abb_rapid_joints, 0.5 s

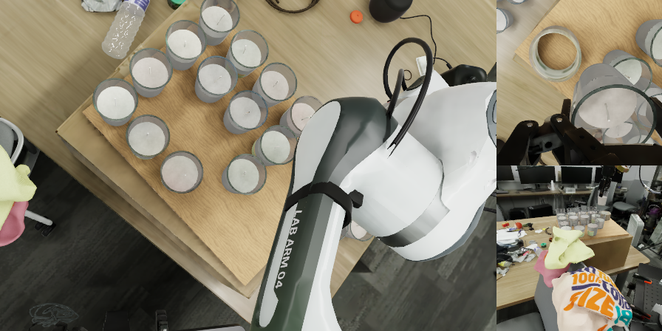R joints -6 12 -26 -93 10 108 -34, 567 -297 449, 12 3 -99, 0 100 3, 68. Camera 447 12 1114, 12 -25 -96, -1 -97 26
MoveAbsJ [-6.2,12.0,-25.8,-93.3,10.0,108.0,-34.2], vmax, fine, tool0;
g_MoveTo 67.7;

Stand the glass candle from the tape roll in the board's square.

MoveAbsJ [3.9,10.7,-20.6,-94.2,4.8,109.0,-16.4], vmax, fine, tool0;
g_MoveTo 27.2;
